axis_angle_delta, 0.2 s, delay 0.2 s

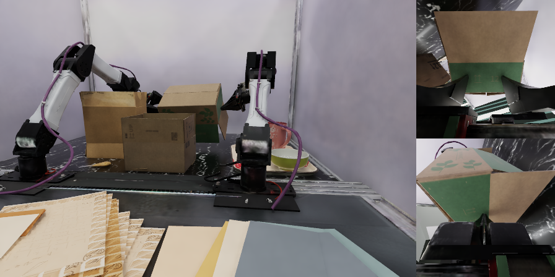R 482 -203 176, 18 94 -28, 41 -33 -85, 0. L 490 81 177, 20 -87 -45, 88 -4 47, 85. Camera -557 -257 250, 97 12 -20, 12 -99 0

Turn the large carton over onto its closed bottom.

right position: 1.2 3.5 3.8; rotation: -0.03 -0.96 0.29 23.2
left position: 0.2 -0.2 4.8; rotation: -0.21 -0.94 -0.27 27.3; gripper: 8.6
